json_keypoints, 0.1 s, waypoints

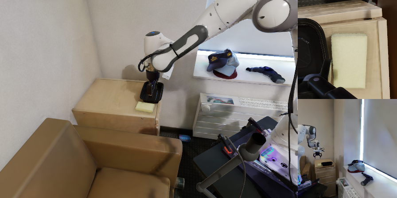R 570 311 158, -2 -1 -100, -69 73 0, 89. Camera -91 704 776, 66 -37 -65, -48 -88 0
{"arm": {"points": [572.0, 312.3, 277.7, 607.1, 271.1, 157.6, 532.2, 350.3, 158.0]}}

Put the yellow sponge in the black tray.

{"arm": {"points": [583.1, 323.7, 264.5, 622.2, 284.8, 144.8, 544.2, 360.9, 144.2]}}
